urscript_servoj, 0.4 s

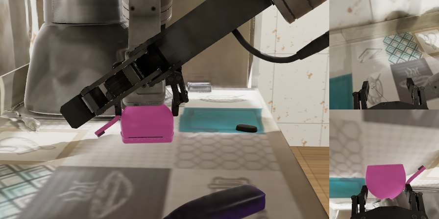R joints 89 -11 -126 -50 18 52 76, 470 -40 46, 7 -41 -91, 99 15 1, 69. L joints 5 23 4 -125 -35 59 16, 470 222 128, 81 -13 -57, -16 -99 0, 72. Camera 395 535 208, 8 -96 -27, -100 -8 -1
servoj([1.5547, -0.1880, -2.2027, -0.8785, 0.3115, 0.9107, 1.3207]) # right
rq_move(11) # right
servoj([0.0916, 0.4010, 0.0699, -2.1850, -0.6187, 1.0375, 0.2736]) # left
rq_move(0) # left

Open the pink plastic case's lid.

servoj([1.5529, -0.1851, -2.1900, -0.8848, 0.3150, 0.9115, 1.3168]) # right
rq_move(63) # right
